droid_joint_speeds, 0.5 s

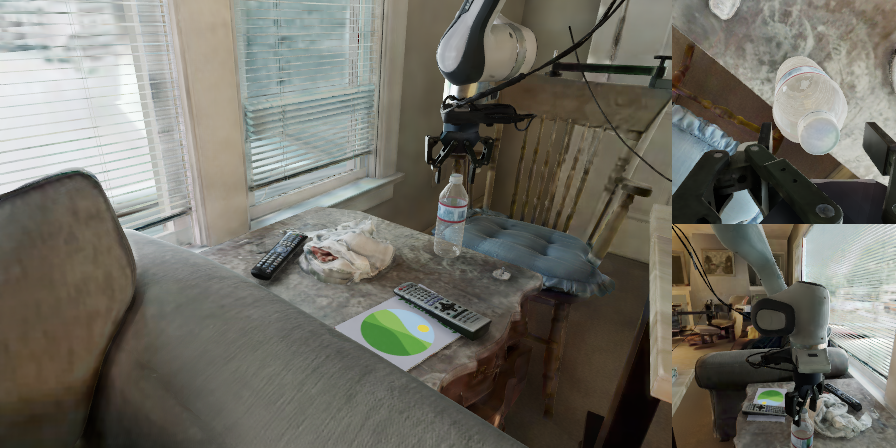R joints 12 30 -22 -130 26 156 26, 510 -123 179, 0 0 -100, 84 54 0, 70. Camera 219 794 491, 50 -76 -41, -83 -55 1

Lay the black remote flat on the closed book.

[0.21, -0.08, -0.03, 0.16, -0.06, -0.14, 0.39, 0.20]
